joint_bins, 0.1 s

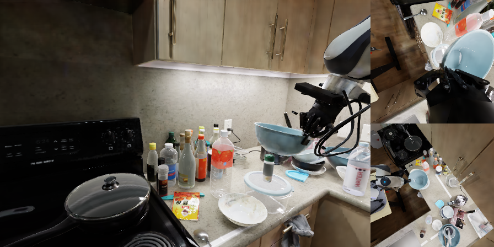R joints 5 -8 -24 -134 18 141 71, 532 -145 317, 31 14 -94, 93 -22 28, 5. Camera 172 475 490, 89 -42 -20, -42 -91 2

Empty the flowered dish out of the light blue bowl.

127 134 126 133 128 129 127 1
